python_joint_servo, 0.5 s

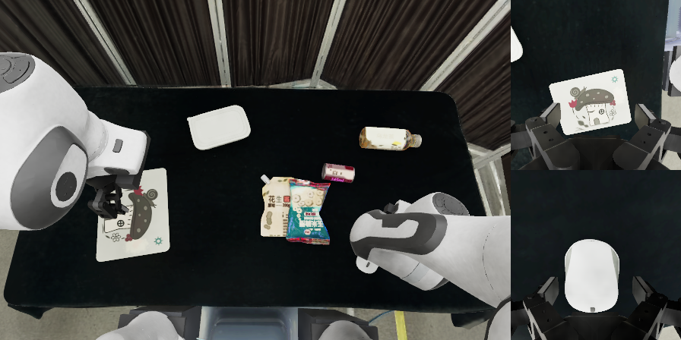R joints 17 3 -35 -171 10 162 -48, 241 -339 19, -19 8 -98, -40 -91 0, 85. L joints 0 -40 0 -154 0 112 46, 321 252 302, -4 1 -100, -100 2 4, 85. Camera 159 -7 853, 36 1 -93, 5 -100 1
right.servo_j([0.301, 0.056, -0.610, -2.982, 0.166, 2.819, -0.845])
right.gripper.move(0.085)
left.servo_j([-0.001, -0.703, -0.001, -2.690, 0.007, 1.947, 0.804])
left.gripper.move(0.085)

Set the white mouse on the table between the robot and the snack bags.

right.servo_j([0.300, 0.076, -0.582, -2.963, 0.198, 2.812, -0.853])
